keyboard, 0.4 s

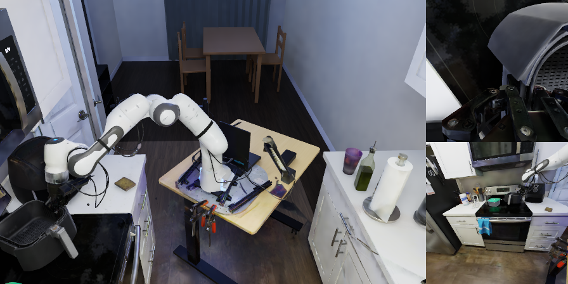R -674 1037 979, -11 96 -24, -37 -26 -89, 15. Camera 1160, 0 56 83, 100 0 0

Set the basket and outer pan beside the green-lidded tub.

> a9 f25 s7 x15
